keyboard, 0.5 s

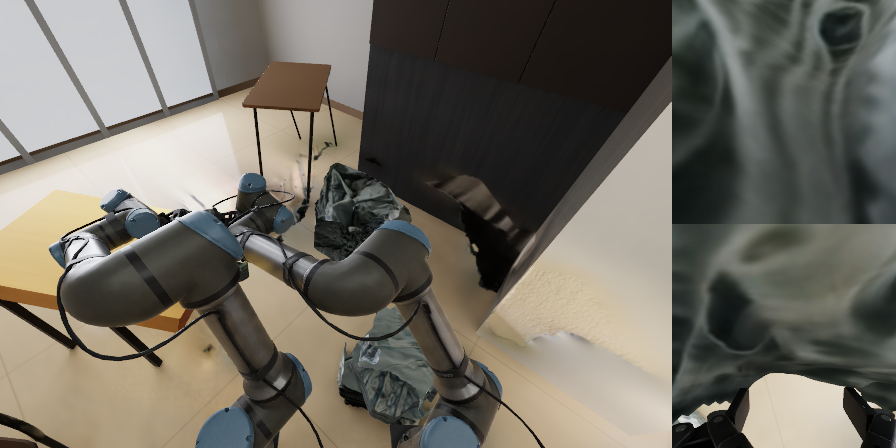R -319 827 658, -33 94 -7, -54 -13 83, 88. L -464 829 645, 43 90 11, 26 0 -97, 88. Camera 1515, 2 72 70, 100 -3 0

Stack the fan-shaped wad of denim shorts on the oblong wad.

R> d28 s7 L> d28 s7
